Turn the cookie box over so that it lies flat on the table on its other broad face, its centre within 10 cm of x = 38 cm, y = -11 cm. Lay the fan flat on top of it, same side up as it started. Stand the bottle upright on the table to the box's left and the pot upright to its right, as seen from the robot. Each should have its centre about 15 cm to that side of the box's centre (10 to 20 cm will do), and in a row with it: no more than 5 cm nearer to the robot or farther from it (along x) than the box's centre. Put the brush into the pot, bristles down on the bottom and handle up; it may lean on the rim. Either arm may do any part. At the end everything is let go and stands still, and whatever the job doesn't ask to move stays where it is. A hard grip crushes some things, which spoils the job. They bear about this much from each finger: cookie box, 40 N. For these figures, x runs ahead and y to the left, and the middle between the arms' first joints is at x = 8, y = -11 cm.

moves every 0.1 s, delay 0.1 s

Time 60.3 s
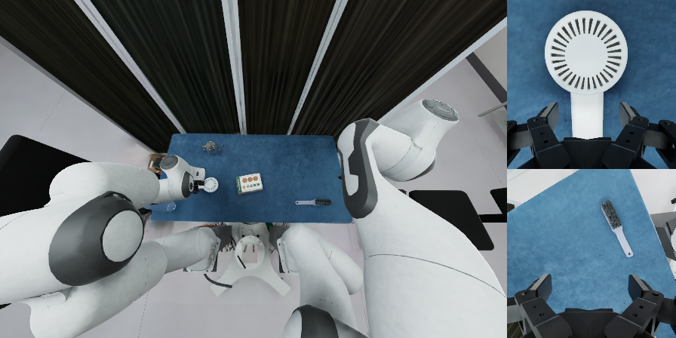C569 R596641303499600499452499412085e536561201 L421713304500600499502499400068e432556243

L500510501
L500508501
L499505501500500500460
L499502501500500500460
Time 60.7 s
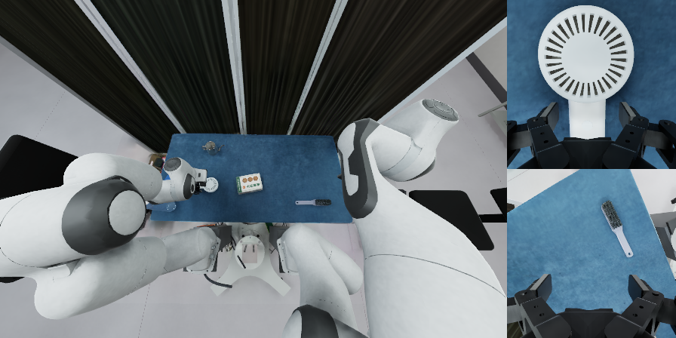C569 R596641303499600499452499412085e536561201 L421717304500600499502499400066e429558250

L499500500500500500460
L500500499500500500460
L500500499500500500460
L500500499500500500461
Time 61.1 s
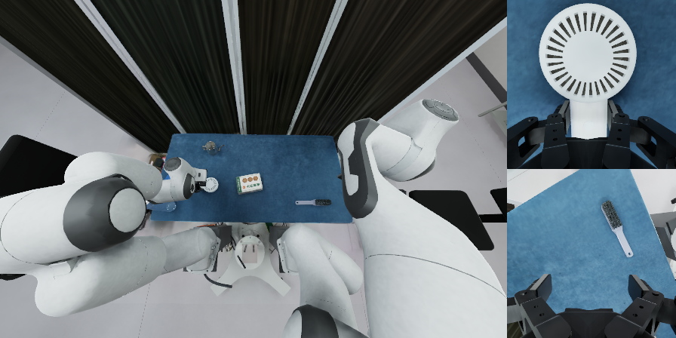C569 R596641303499600499452499412085e536561201 L421717305500600499502499400039e429558250

L500493499500500500461
L500487499500500500461
L500475500
L501469500
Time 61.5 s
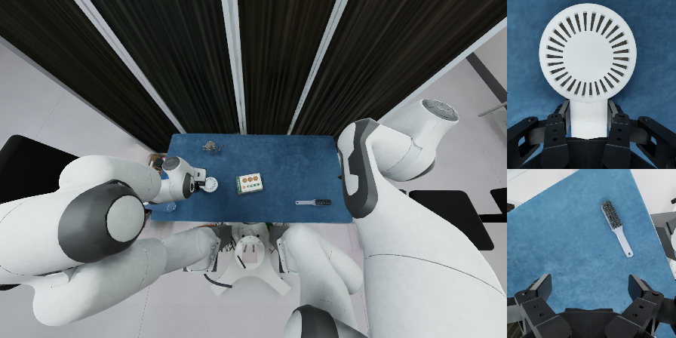C569 R596641303499600499452499412085e536561201 L421713305500600499503499400039e431557244

L501471500
L501477499
L501490499
L501497499
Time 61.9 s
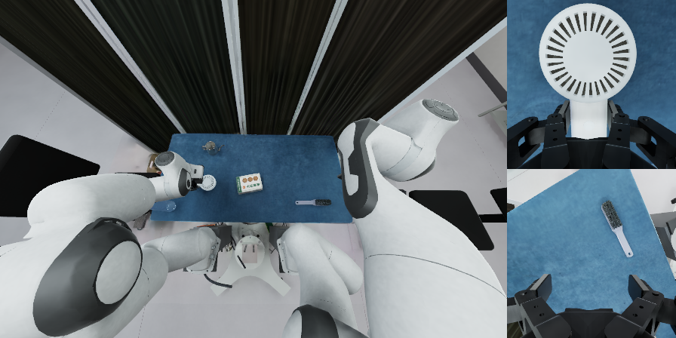C569 R596641303499600499452499412085e536561201 L421703305500600499502499400039e435555232

hold
hold
hold
hold
hold
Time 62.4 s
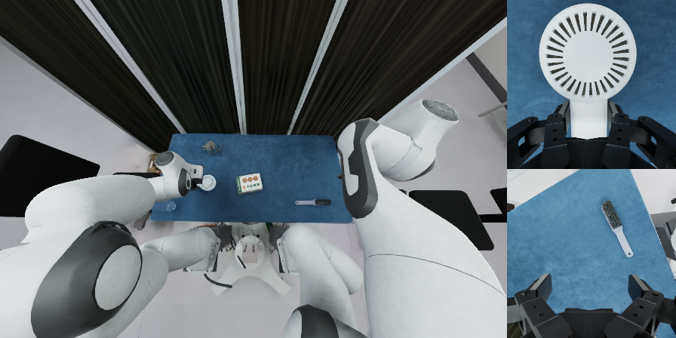C569 R596641303499600499452499412085e536561201 L421703304500600499502499400039e435555230

hold
L507494501
L514488501
L532484501500498500490
L545485500500496500490
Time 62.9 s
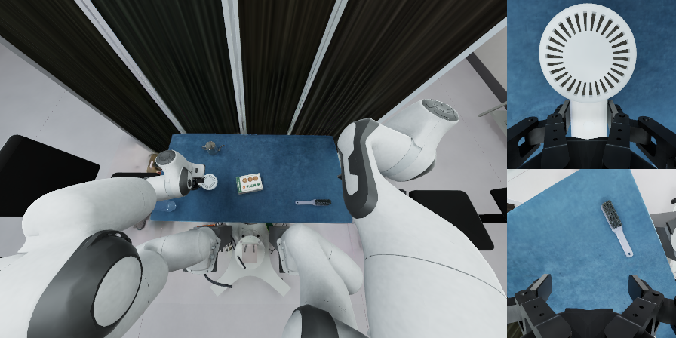C569 R596641303499600499452499412085e536561201 L425701305500600499503499400039e436555227

L556490500500495500490
L556492501500495500490
L556493502500496500490
L556493502500496500490
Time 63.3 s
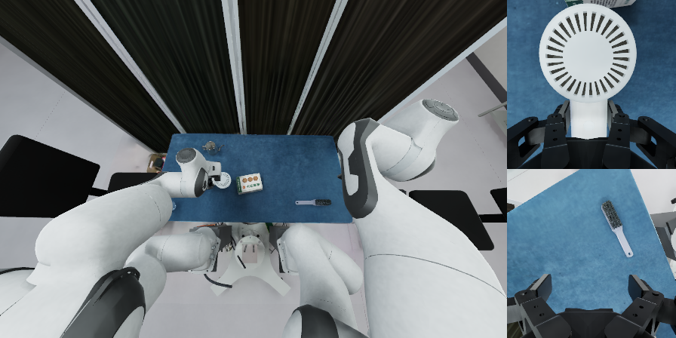C569 R596641303499600499452499412085e536561201 L447696305501600500509500400039e440555221

L556495501500495501490
L556497501500495501490
L557500502500496500490
L556502502499496500490
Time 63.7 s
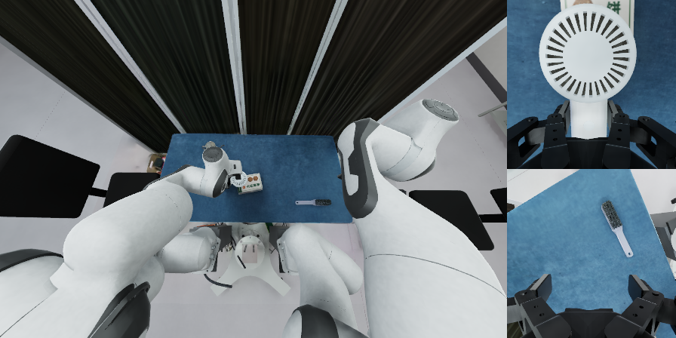C569 R596641303499600499452499412085e536561201 L471694306500600501515501401039e443555223

L549508503499496500490
L543513503500497501490
L523518503
L507521502
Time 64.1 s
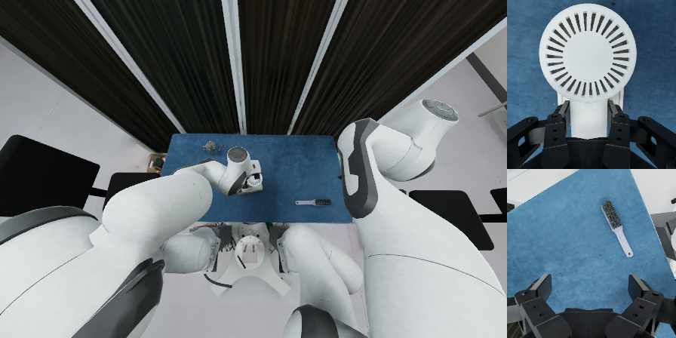C569 R596641303499600499452499412085e536561201 L491698306500600500519500402039e446556234

L497517503
L500513501
L502508500
L500506501
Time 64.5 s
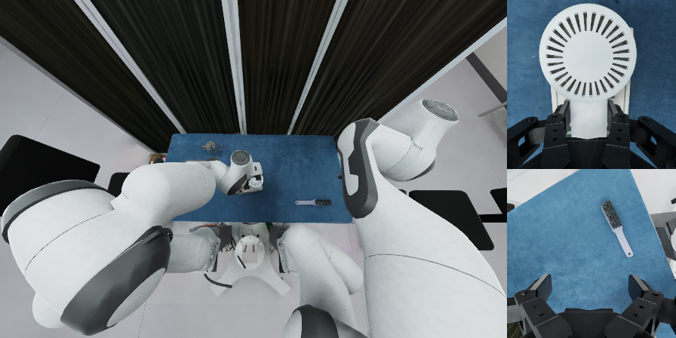C569 R596641303499600499452499412085e536561201 L491705306500600500519500402039e446557243

L499503501
hold
hold
hold
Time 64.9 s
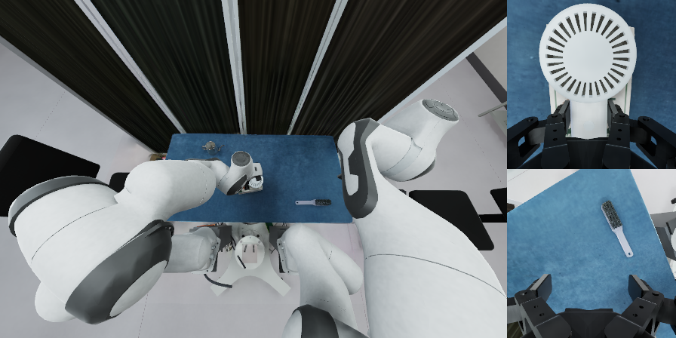C569 R596641303499600499452499412085e536561201 L491706306500600500519500402039e446558245

L500499501500499500537
L500499501500499500537
L500499500500500500537
L500500499500500500529
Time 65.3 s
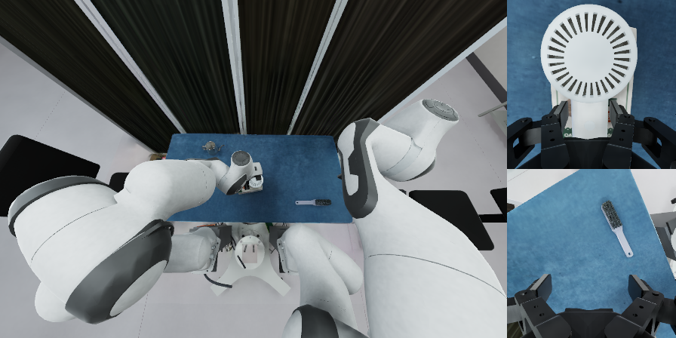C569 R596641303499600499452499412085e536561201 L492706306500600500520500402052e446557245

L500489500500500500520
L499479500500500500510
L495469504
L491469508
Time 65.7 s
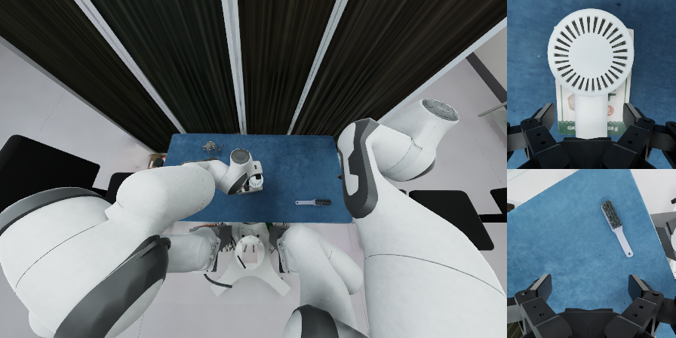C569 R596641303499600499452499412085e536561201 L491700307500600501520501402076e446556239

L476477525499502499500
L464483537499504499500
L455491545499504500505
L457494546500504500505
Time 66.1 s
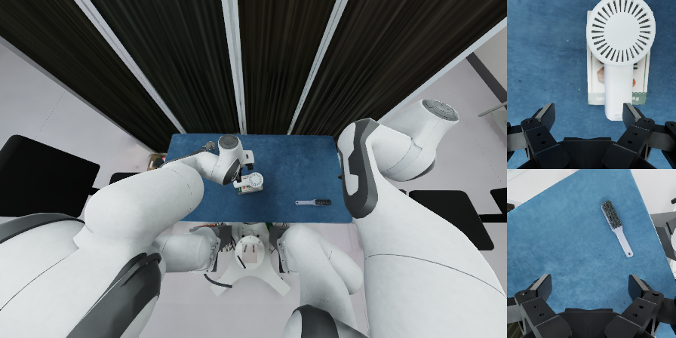C569 R596641303499600499452499412085e536561201 L477690321500600500516500401077e443556235

L459496546500504500505
L457497546499504500500
L456499546499504500500
L458500547500504500500
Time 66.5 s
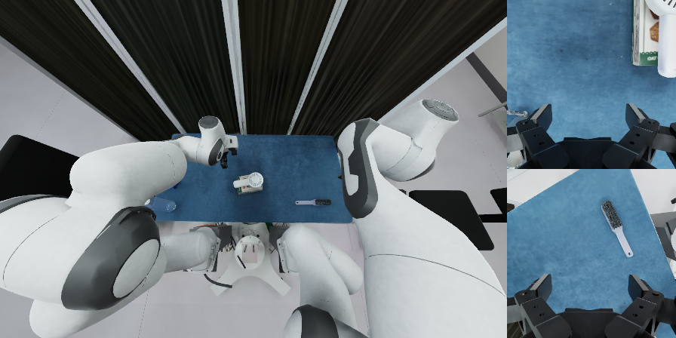C569 R596641303499600499452499412085e536561201 L461689337500600501511501401082e439557245

L457502546500504500500
L457503546499505500500
L460509544499504500500
L462514542499504500500
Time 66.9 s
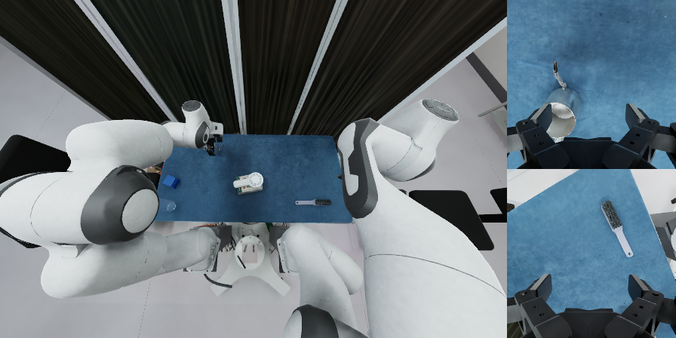C569 R596641303499600499452499412085e536561201 L442690356500600501505501400082e432561258

L476518527
L487518515
L498510504
L500503503
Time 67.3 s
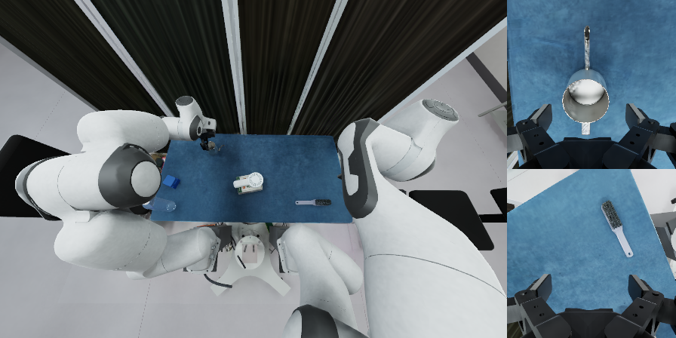C569 R596641303499600499452499412085e536561201 L433696366500600500502500400082e428567269

hold
hold
hold
hold
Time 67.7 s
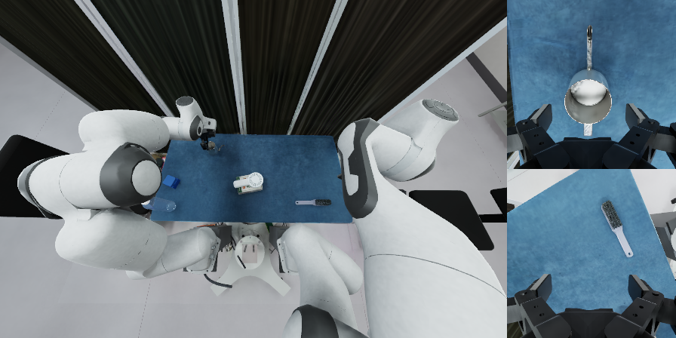C569 R596641303499600499452499412085e536561201 L433696367500600500502500400082e427567270

L500508501
L500515502
L500522503
L500523503
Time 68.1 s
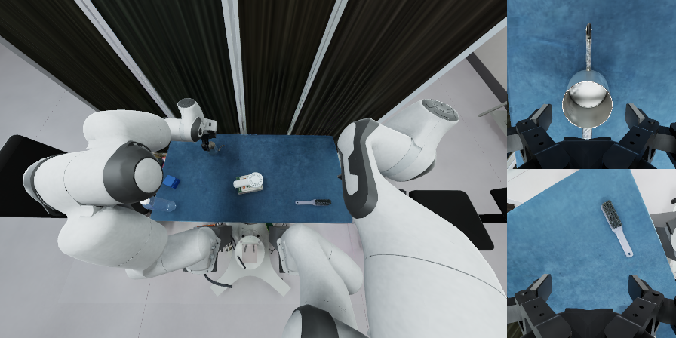C569 R596641303499600499452499412085e536561201 L433700367500600499502499400082e427568271

L500518502
L500515501
L500510501
L500509502
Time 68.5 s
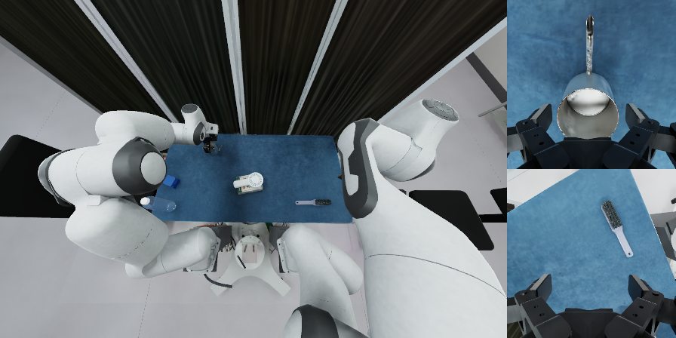C569 R596641303499600499452499412085e536561201 L433708367500600499502499400082e426572276

L500505502501500500460
L500503502501500500460
L500500501500500500460
L500500500500500500460
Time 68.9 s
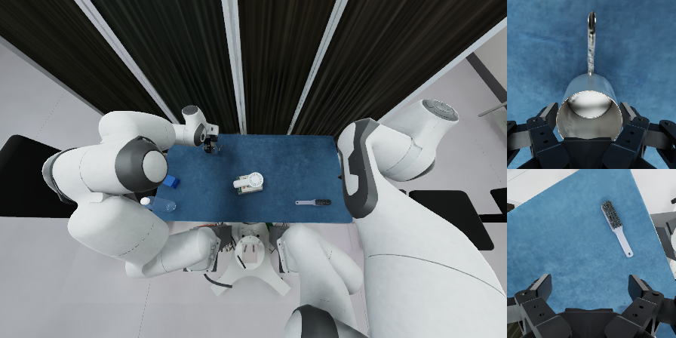C569 R596641303499600499452499412085e536561201 L433709367500600500502500400066e426572277

L500501500500500500460
L500501500500500500460
L500491500500500500460
L500480500
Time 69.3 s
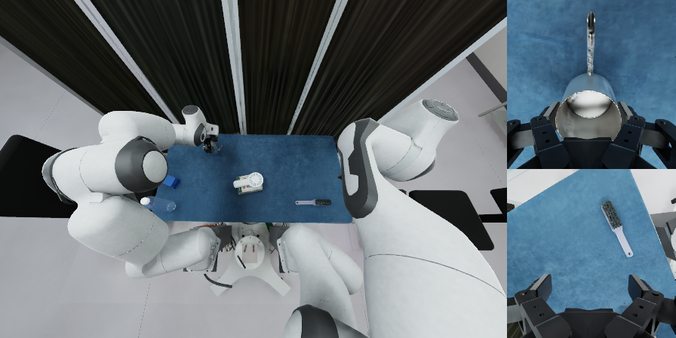C569 R596641303499600499452499412085e536561201 L433709367500600500502500400063e427571275

L500469500
L501466499
L501482498
L500496498
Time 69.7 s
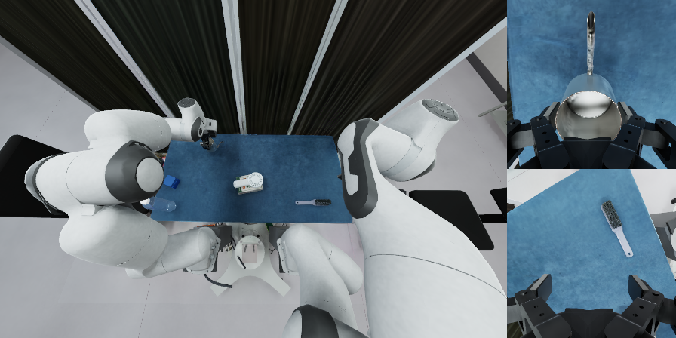C569 R596641303499600499452499412085e536561201 L433698368500600500502500400063e428568271

L501503499
hold
L500498501
hold
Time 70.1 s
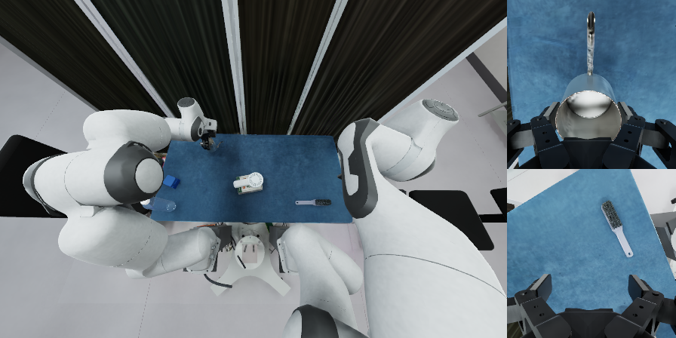C569 R596641303499600499452499412085e536561201 L433698367500600500502500400063e428568271

hold
hold
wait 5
L506493498
L512486497
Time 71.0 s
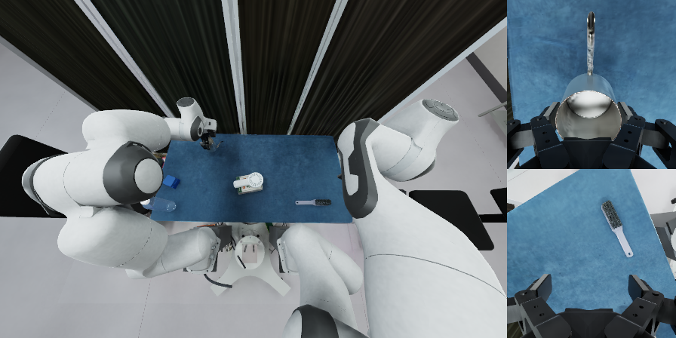C569 R596641303499600499452499412085e536561201 L433698367500600500502500400063e428567270

L529481491500504500490
L542482487500507500490
L552486484500509500490
L551486485500510500490
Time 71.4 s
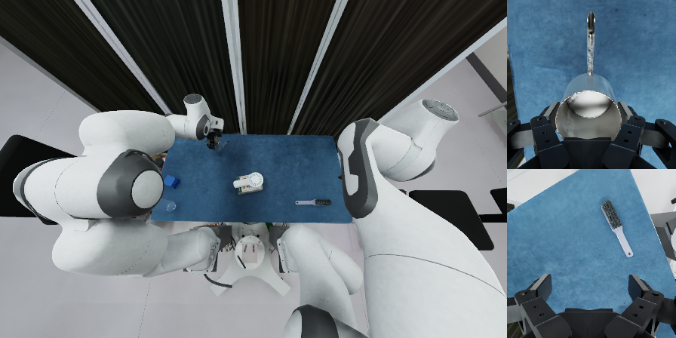C569 R596641303499600499452499412085e536561201 L447690363500600500494500400063e432564265

L550488485500510500490
L551489484500510500490
L551490482500510500490
L550489480500509500490
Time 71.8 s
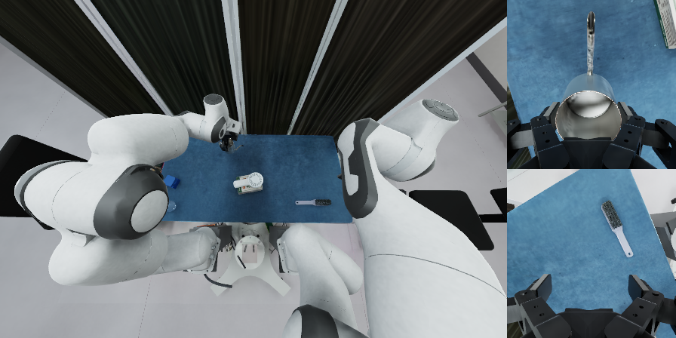C569 R596641303499600499452499412085e536561201 L472685356501600500476500403063e438561259

L548488478500509500490
L547489475500510500490
L546489472500510500490
L544489471500510500490
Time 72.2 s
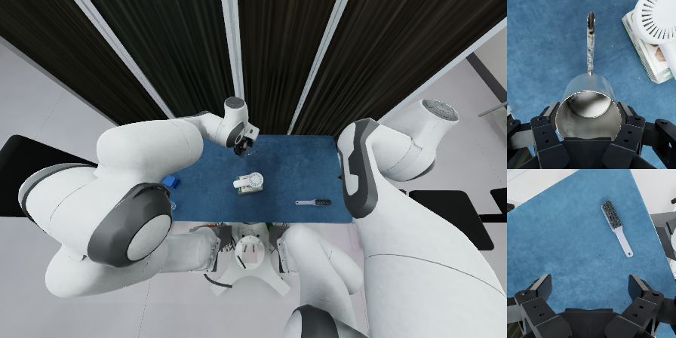C569 R596641303499600499452499412085e536561201 L490680347501600500463500407063e442560254

L543488468500510500490
L542489466500509500490
L540490463501509500490
L538491463501510500490
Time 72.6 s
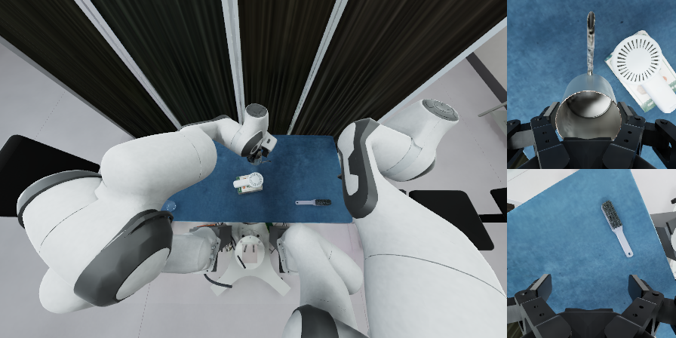C569 R596641303499600499452499412085e536561201 L510675331501600500448500415063e446558247

L537499462500510500490
L538508462500510500490
L533525468500509500490
L529537473500509500490
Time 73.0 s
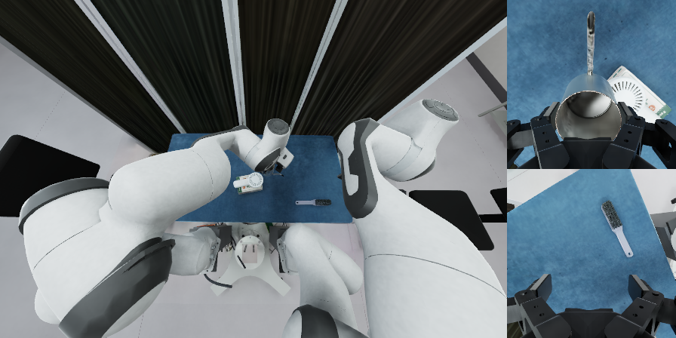C569 R596641303499600499452499412085e536561201 L526677314500600500435500424063e449559246

L519550484500510500490
L514553490501510499490
L507548496501506499490
L504542499501503500490
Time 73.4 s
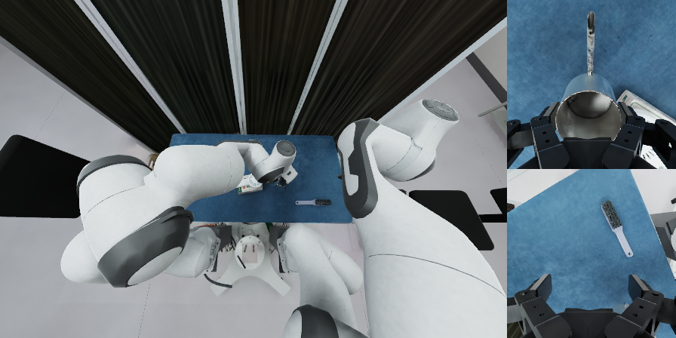C569 R596641303499600499452499412085e536561201 L532696309500600499426500432063e453563256

L502529502
L503522502
L502513501
L501509501
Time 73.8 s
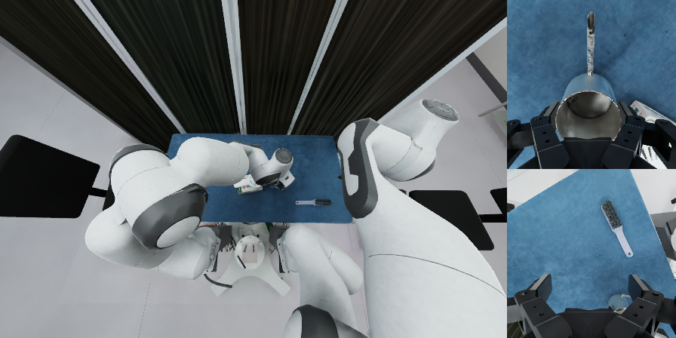C569 R596641303499600499452499412085e536561201 L532707308500600499425500434063e456568265

L501504501500500500522
L501501501500500500522
L501500501500500500522
L500501500500500500515
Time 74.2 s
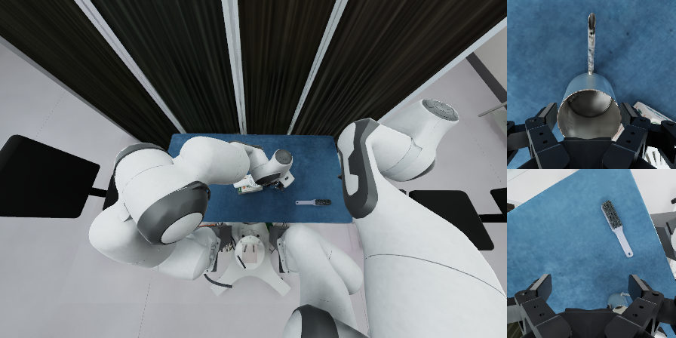C569 R596641303499600499452499412085e536561201 L532708309500600500425500434079e457568266

L500501499500500500506
hold
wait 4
L501490500
L501480500
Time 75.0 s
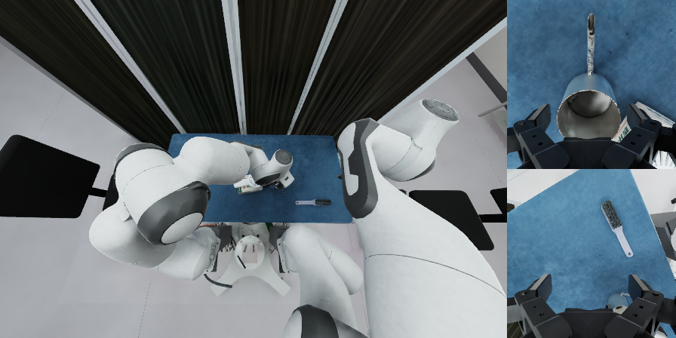C569 R596641303499600499452499412085e536561201 L532708309500600500425500434085e456567264

L495468499
L489465497
L470469492500498500500
L455472488500495500500
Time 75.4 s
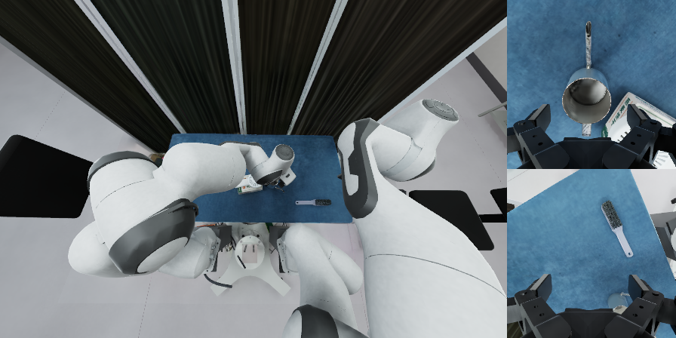C569 R596641303499600499452499412085e536561201 L530696308500600500426500433085e453562254

L442474484500494500500
L443474484500494500500
L444476483500493500494
L443478484500493500494
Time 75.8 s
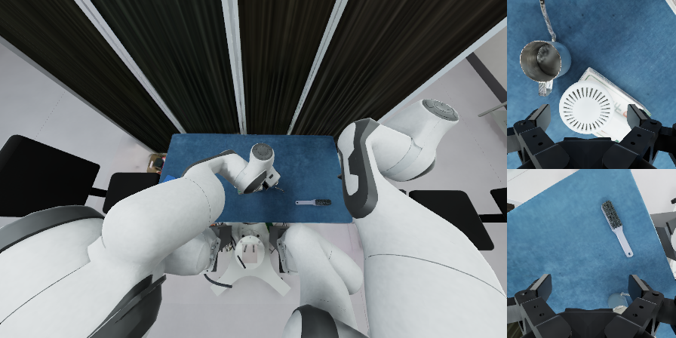C569 R596641303499600499452499412085e536561201 L507686303500600500433500426084e446556228

L442480484499494499495
L443479483499494499500
L442480484500493500500
L442480483500493501500
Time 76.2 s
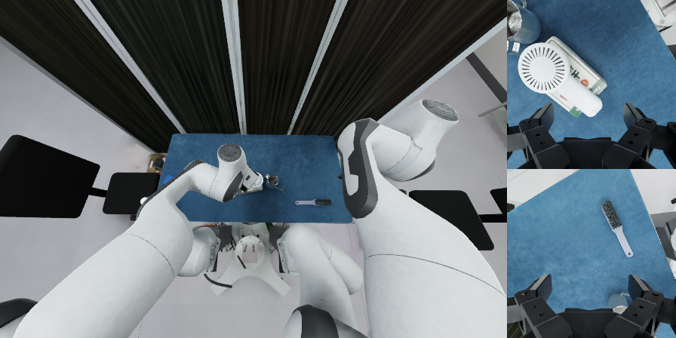C569 R596641303499600499452499412085e536561201 L483677297501600500441500419078e439559202

L442481483500494500500
L440481485500494500500
L440481485500494500494
L440482484500493501494
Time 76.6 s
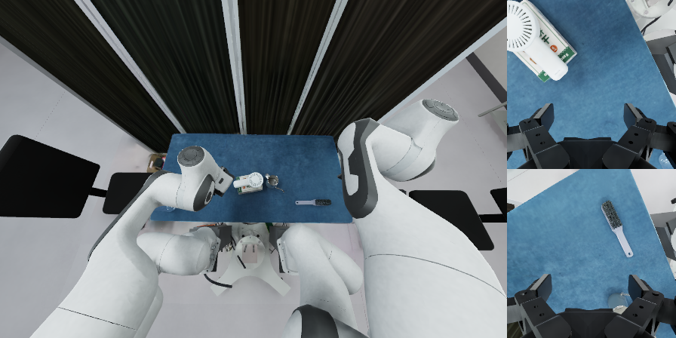C569 R596641303499600499452499412085e536561201 L460669291501600500449501414077e434570180

L440482485500493501494
L440482484499493501500
L440483484499493500500
L439482484500494500500
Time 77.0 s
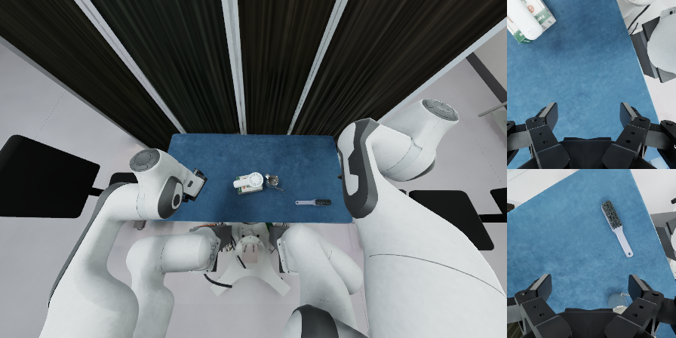C569 R596641303499600499452499412085e536561201 L432661285501600500461501408070e441582166

L439483484500494501500
L440484483499493501500
L440486484499493500500
L439487484499493500500
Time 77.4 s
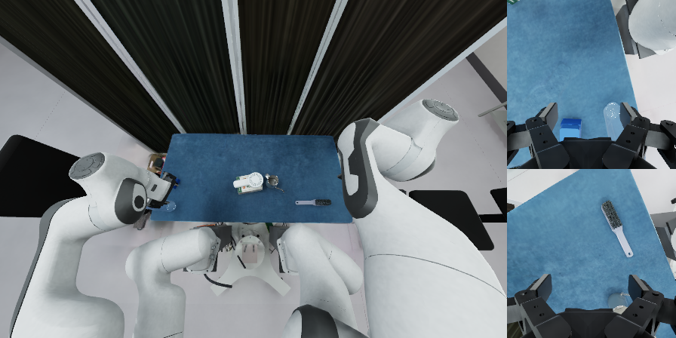C569 R596641303499600499452499412085e536561201 L411655279500600501469501405070e449584165

L441491485499494500500
L445494486499496500500
L461502490
L475508494
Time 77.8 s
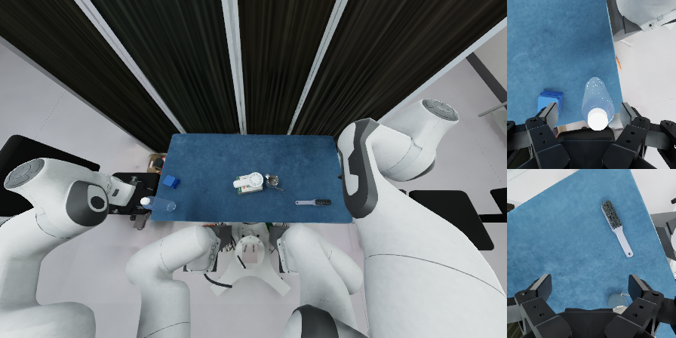C569 R596641303499600499452499412085e536561201 L386652273501600500477501403070e452578173

L491507498
L496503498
L499499498
L499498498
